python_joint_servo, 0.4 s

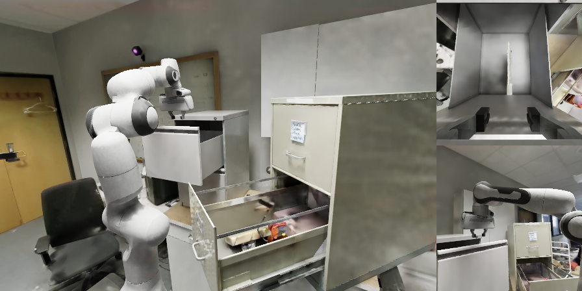R joints 3 -8 20 -85 1 84 63, 459 216 693, 11 1 -99, 10 -100 0, 48. Camera -338 -563 783, 81 54 -23, 54 -84 -5
arm.servo_j([0.047, -0.139, 0.357, -1.487, 0.022, 1.461, 1.093])
arm.gripper.move(0.048)

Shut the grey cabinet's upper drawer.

arm.servo_j([0.046, -0.384, 0.343, -1.768, 0.055, 1.646, 1.072])
arm.gripper.move(0.049)
